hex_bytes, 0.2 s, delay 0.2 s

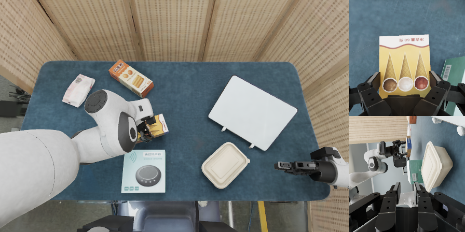R 398 691 79, -98 10 14, 9 99 -8, 24. L -101 738 242, 29 95 10, 32 0 -95, 79. Camera 839, 1 93 37, 100 -1 0

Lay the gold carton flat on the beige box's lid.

800800800800800800B7B8008007FB800800800121
